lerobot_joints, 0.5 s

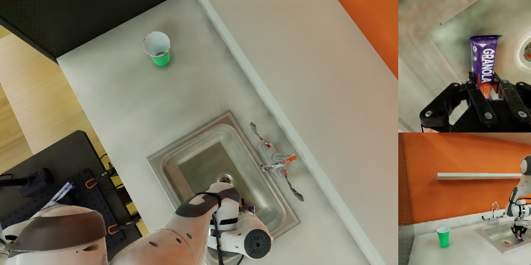R joints -21 47 -7 -108 12 156 -9, 543 -294 41, 2 -1 -100, 49 87 0, 34. Camera 510 -63 965, 7 12 -99, 86 -51 0
{"j1.pos": -21.2, "j2.pos": 46.6, "j3.pos": -6.7, "j4.pos": -108.1, "j5.pos": 11.7, "j6.pos": 155.9, "j7.pos": -9.5, "grip.pos": 39}

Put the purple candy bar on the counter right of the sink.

{"j1.pos": -21.0, "j2.pos": 29.8, "j3.pos": -10.6, "j4.pos": -115.3, "j5.pos": 8.9, "j6.pos": 144.9, "j7.pos": -10.6, "grip.pos": 0}
